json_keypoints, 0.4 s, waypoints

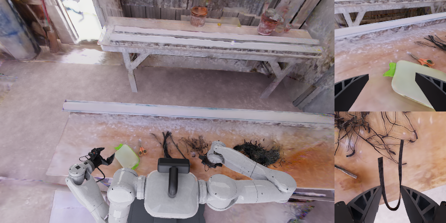R 213 -244 96, -1 0 -100, -33 -94 0, 30. L 251 408 149, 74 -33 -59, -40 -92 2, 90. Camera -130 31 1290, 53 1 -85, 5 -100 2
{"right": {"points": [214.0, -243.9, 215.9, 221.2, -220.2, 95.8, 204.7, -267.9, 96.0]}, "left": {"points": [162.5, 448.2, 219.8, 229.2, 358.0, 150.4, 272.6, 458.8, 147.8]}}

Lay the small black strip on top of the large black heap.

{"right": {"points": [319.0, -353.4, 202.5, 326.5, -357.5, 82.4, 313.3, -372.5, 83.8]}}
